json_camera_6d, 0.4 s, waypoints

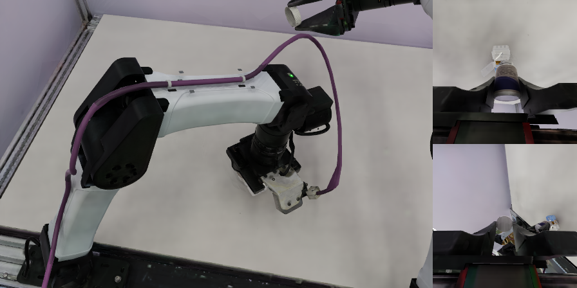R 150 -236 630, -83 -5 55, 37 69 62, 38. L 66 41 725, -6 57 82, -86 38 -33, 50. Camera 699, -1 -55 -84
{"right": {"position": [0.150, -0.236, 0.630], "rotation": [0.409, -0.725, 0.554, 0.372, 0.687, 0.624], "gripper": 0.038}, "left": {"position": [0.066, 0.041, 0.725], "rotation": [0.498, 0.731, -0.465, -0.865, 0.381, -0.327], "gripper": 0.050}}

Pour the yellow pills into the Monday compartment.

{"right": {"position": [0.150, -0.236, 0.630], "rotation": [0.409, -0.725, 0.555, 0.372, 0.687, 0.624], "gripper": 0.000}, "left": {"position": [0.075, 0.037, 0.721], "rotation": [0.374, 0.774, -0.512, -0.927, 0.301, -0.222], "gripper": 0.007}}
